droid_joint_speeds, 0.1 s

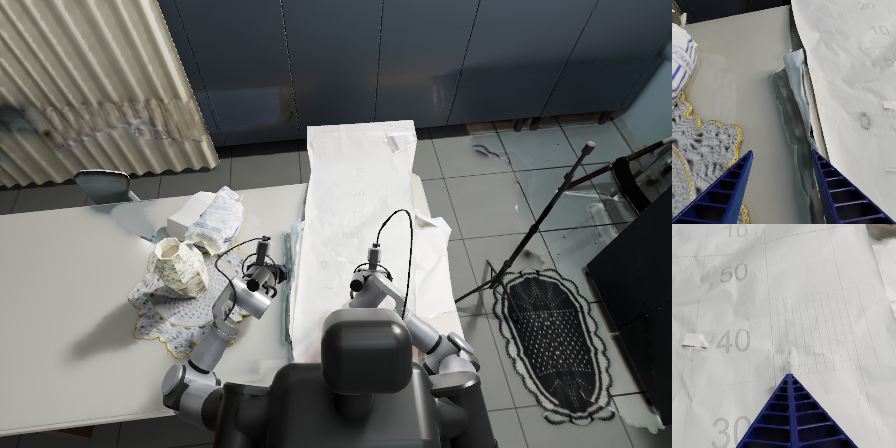R joints -40 -17 36 -102 1 90 -34, 490 -101 45, 67 -10 -74, -15 -99 0, 1. L joints -24 45 -13 -119 29 72 61, 498 228 115, 73 -13 -67, -17 -98 0, 60. Camera -132 12 1323, 54 1 -84, -2 -100 -3

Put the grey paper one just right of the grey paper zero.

[-0.01, 0.02, 0.00, 0.02, 0.00, -0.01, 0.00, 1.00, 0.00, 0.00, 0.00, 0.00, 0.00, 0.00, 0.00, 0.42]
